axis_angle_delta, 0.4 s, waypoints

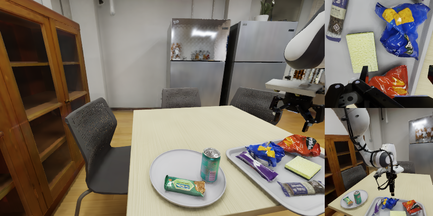R 497 -250 161, 2 -3 -100, 100 7 2, 88. Camera 196 364 394, 90 -31 -32, -33 -95 0

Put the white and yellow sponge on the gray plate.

position: -6.9 -6.3 -6.1; rotation: 0.27 0.22 0.94 5.5; gripper: 8.7
